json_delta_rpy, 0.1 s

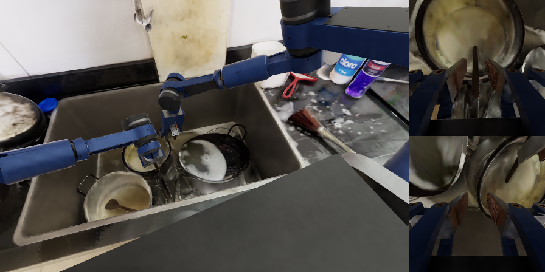R 543 -66 -179, 13 17 -98, -4 98 17, 32. L 473 32 -204, 43 6 -90, 14 -99 1, 33. Base. Head -21 55. Camera 17 -23 535, 54 -21 -81, -38 -92 -1

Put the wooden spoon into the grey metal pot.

{"right": {"grip": 0.44}, "left": {"grip": 0.46}}
